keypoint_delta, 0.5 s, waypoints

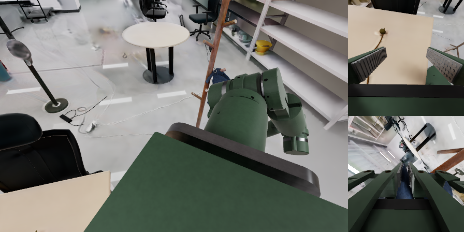R 359 688 859, -30 1 96, -64 74 -20, 13. L -355 803 -4, -37 69 62, 86 2 51, 85. Base. Head -65 47. Camera 1684, 1 72 69, 100 -2 0

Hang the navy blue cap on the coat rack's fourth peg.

R499500500525473508476530492 L500500500500500500500500500 B500500500
